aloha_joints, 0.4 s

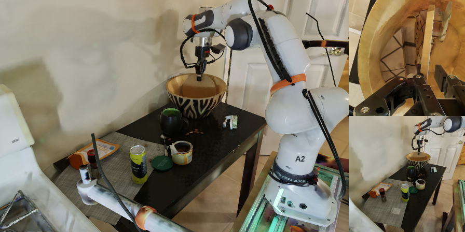R joints -35 48 -6 -65 10 106 -55, 586 -443 167, -3 14 -99, -21 97 14, 23. Camera -83 789 778, 48 -71 -52, -83 -56 -1
[-0.614, 0.843, -0.102, -1.128, 0.179, 1.859, -0.966, 0.27]

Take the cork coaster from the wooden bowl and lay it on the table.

[-0.615, 0.781, -0.088, -1.197, 0.193, 1.840, -0.969, 0.00]
